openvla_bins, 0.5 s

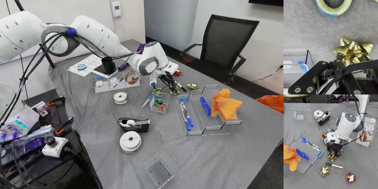R 216 -29 902, 49 66 56, 6 -67 74, 34. Camera 617, -6 -74 -67

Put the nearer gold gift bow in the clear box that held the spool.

124 107 101 128 127 129 69
